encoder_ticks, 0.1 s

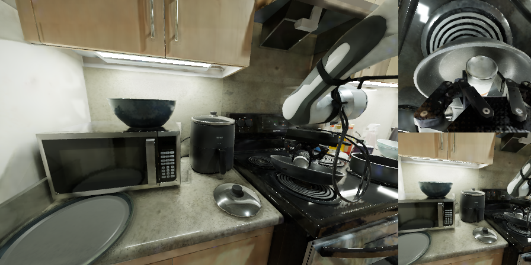R joints -115 -28 98 -132 27 143 34, 526 -197 108, 10 -25 -96, 92 38 0, 51. Camera 264 424 335, 88 -43 -21, -43 -90 3
734,1726,3160,551,2353,3679,2433,51

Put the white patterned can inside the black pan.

740,1726,3156,546,2351,3681,2434,11
